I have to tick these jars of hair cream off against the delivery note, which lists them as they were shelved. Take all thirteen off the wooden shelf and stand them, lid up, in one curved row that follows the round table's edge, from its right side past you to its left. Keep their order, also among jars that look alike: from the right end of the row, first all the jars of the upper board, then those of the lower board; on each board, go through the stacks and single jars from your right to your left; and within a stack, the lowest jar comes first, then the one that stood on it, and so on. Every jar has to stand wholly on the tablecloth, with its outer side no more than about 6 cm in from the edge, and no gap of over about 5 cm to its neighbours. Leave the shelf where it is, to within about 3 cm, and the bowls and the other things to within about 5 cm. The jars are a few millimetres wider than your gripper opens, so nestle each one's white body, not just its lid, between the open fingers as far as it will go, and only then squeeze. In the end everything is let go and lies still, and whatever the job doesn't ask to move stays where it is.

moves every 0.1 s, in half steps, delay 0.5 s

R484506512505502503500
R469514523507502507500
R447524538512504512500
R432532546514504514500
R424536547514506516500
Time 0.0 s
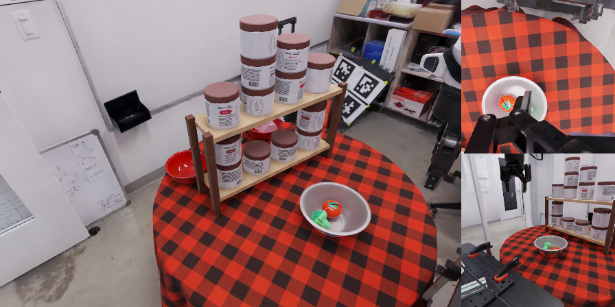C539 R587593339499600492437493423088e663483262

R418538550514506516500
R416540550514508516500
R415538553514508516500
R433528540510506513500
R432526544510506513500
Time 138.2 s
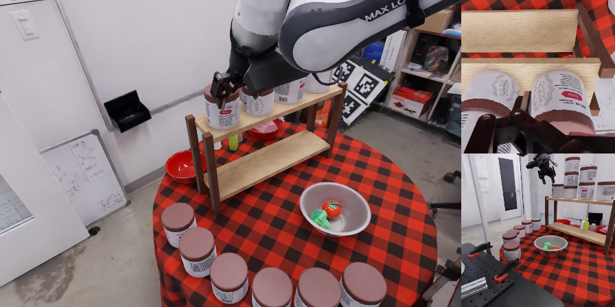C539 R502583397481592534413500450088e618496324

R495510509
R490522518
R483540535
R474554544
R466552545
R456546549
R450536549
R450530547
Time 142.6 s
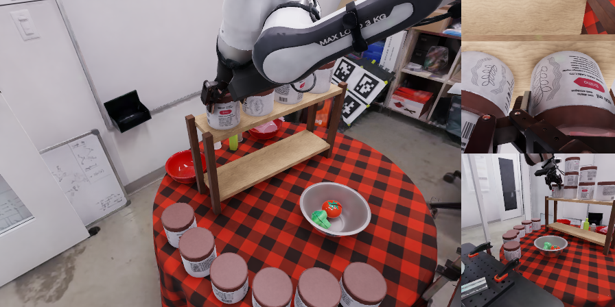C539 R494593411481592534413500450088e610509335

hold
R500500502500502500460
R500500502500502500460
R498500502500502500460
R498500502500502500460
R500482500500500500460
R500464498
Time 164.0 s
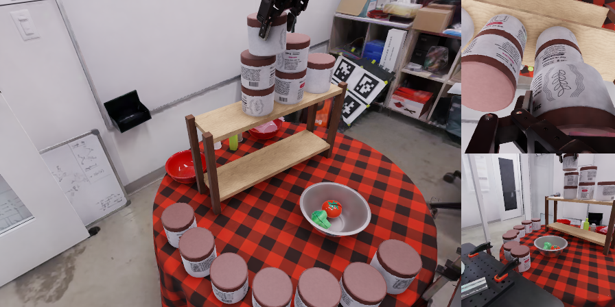C539 R527552419478595522429500430086e634494327

R544502437499476492490
R542520439499470494490
R537528444499468496490
R531546461502466500490
R521558477507462503490e468480432
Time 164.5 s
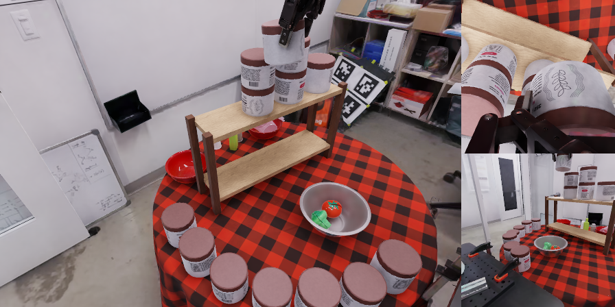C539 R537553405482598512439499421086e638487316

R510556488509466505490e470486448
R509560493509464507490
R507560495509462507490
R501552496507464509490
R505554495506462511490e494498489
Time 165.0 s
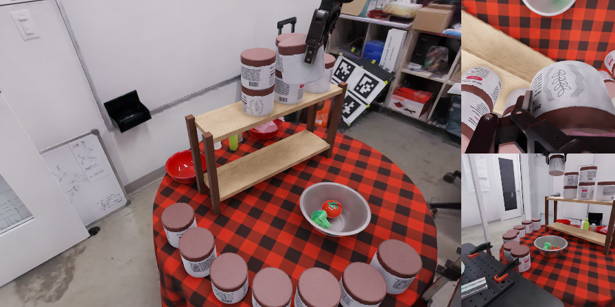C539 R544561395484599505456498410086e638483307

R505554493504460514490e499498494
R503544495504464514490
R512546496506464513490
R516548496506462515490
R514542496506464515490
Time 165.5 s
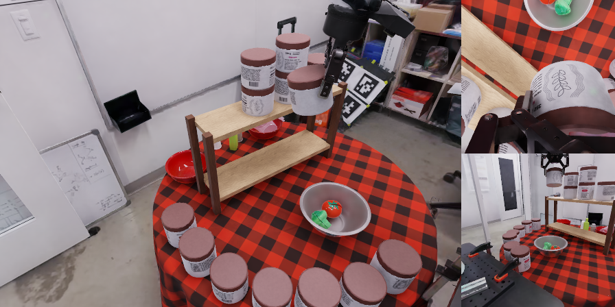C539 R550577392484599502478499403086e637482303

R519544493504464516490
R519544489502462516490e549508529
R515538490503464518490
R519538489503462518490
R525538490503462520490
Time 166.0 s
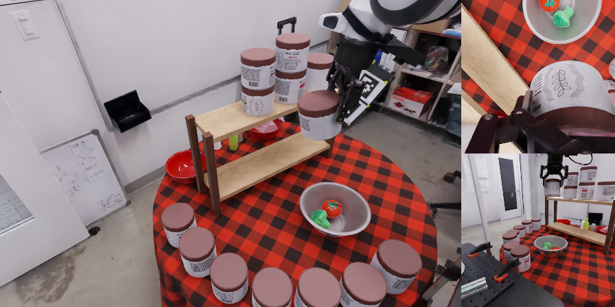C539 R559592388482598497504498400086e639482304

R525534492503462520490
R529534492501462520490
R533532489501462520490
R535532489501462520490
R539532490501462520490
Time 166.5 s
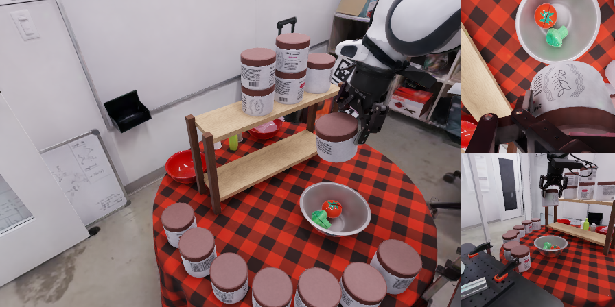C539 R568603384481598492524497403086e644483307

R541530492501462520490
R543530492501462520490
R522516499503472518490
R524518499501472518490
R528520498501470518490
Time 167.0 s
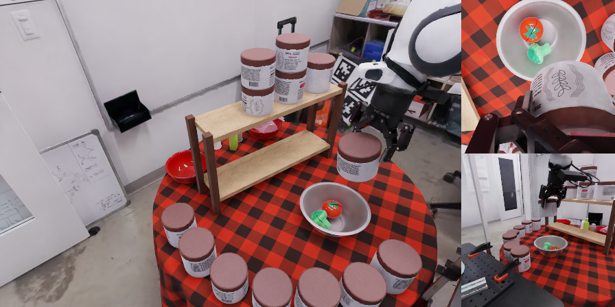C539 R581614379481597484546495411086e654485311

R540528494500466516490
R528518496500474514490
R531520494498474514490
R535522493498470514490
R545530492498466514490
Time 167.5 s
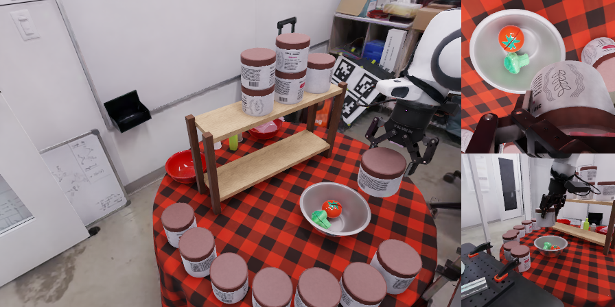C539 R593622375480596478563496422086e663488313

R530520496498474512490
R529526494498474512490
R531532494498470512490
R541540490498466512490
R526532496498474512490
